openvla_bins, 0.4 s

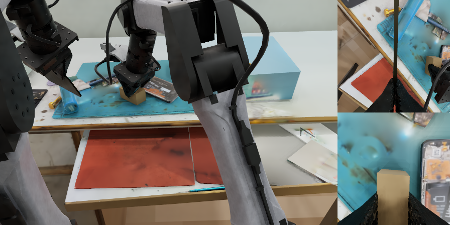R -97 -59 756, -24 61 75, 60 -52 61, 31. L -226 -80 588, -3 51 86, 57 -70 44, 4. Camera 522, -2 -76 -65

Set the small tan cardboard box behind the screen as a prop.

128 128 128 127 128 127 134 128 128 128 128 128 128 0
